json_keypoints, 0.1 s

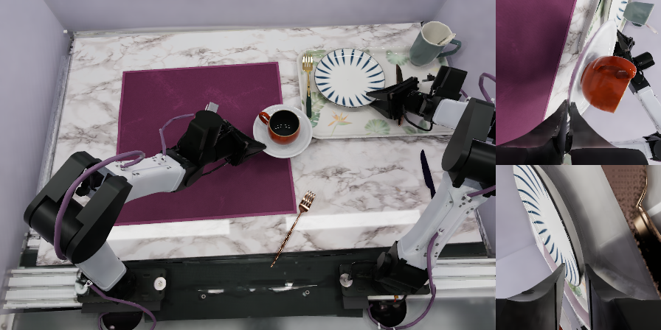R 487 -358 32, 69 43 -58, -50 -30 -81, 25. L 324 -24 84, 52 -68 -52, 32 -41 85, 5. Camera -22 3 839, 36 0 -93, -2 -100 -1
{"right": {"points": [403.9, -409.1, 101.6, 498.3, -350.8, 50.4, 475.7, -364.3, 13.5]}, "left": {"points": [262.1, 57.5, 146.2, 328.1, -29.3, 94.5, 320.2, -19.1, 73.3]}}

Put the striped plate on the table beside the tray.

{"right": {"points": [402.2, -410.0, 99.1, 490.2, -355.5, 37.6, 480.2, -361.5, 21.4]}, "left": {"points": [262.1, 57.5, 146.3, 327.4, -28.3, 92.6, 321.0, -20.2, 75.5]}}
